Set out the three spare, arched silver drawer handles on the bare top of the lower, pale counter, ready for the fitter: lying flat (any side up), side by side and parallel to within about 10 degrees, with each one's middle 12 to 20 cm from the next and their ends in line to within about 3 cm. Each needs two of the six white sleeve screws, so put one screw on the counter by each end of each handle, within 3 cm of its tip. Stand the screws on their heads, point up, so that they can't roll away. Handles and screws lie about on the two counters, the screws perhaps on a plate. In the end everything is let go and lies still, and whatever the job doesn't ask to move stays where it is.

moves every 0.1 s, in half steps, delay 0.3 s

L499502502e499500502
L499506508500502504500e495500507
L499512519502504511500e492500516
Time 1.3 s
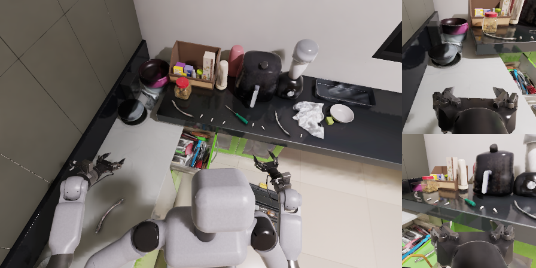C558 R584771390476526593597502525088e598783235 L394773382529559576594499465088e380731234

L501514530504504517500e486502525
L504518540505506521500e482500534
L507518548507510526500e479498543
L510516556509514531500e477496549
L514514563512514535500e476494557
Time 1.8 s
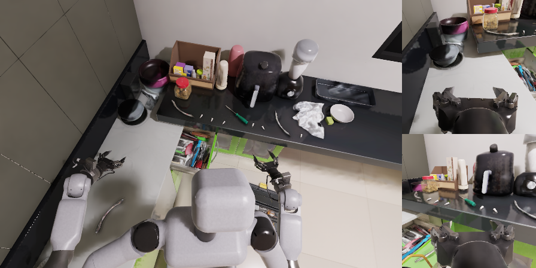C558 R584771390476526593597502525088e598783235 L393776387525560576592509463088e378731238

L520508570514516540500e475490563
L529502574516522543500e477484570
L540492578519526546500e477478575
L548484581523528550500e480472578
L562476578525532551500e484466580
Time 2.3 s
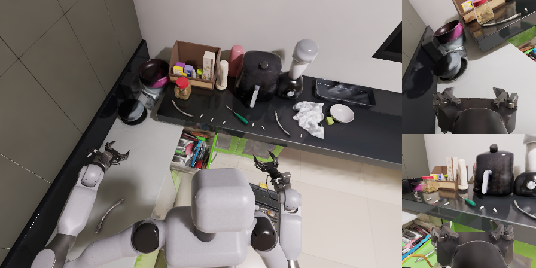C558 R584771390476526593597502525088e598783235 L397778405515557581575546453088e372728254

L575472572527536551500e490458582
L589466565531540553500e494450581
L603470551530546555500e499444579
L611474535528550556500e506432578
L613476518528552556500e513424572
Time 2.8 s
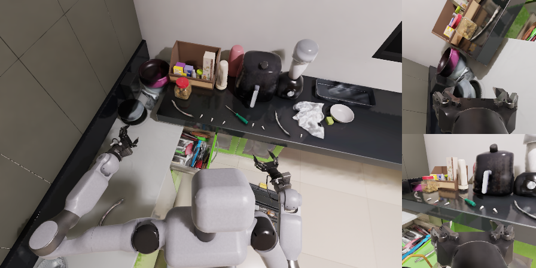C558 R584771390476526593597502525088e598783235 L410771424515544589534582454088e369720272

L617490498526556555500e519422566
L609506478522560554500e526418560
L594522462518560554500e533412554
L571538444513558554500e540410546
L549552429507558554500e546408537
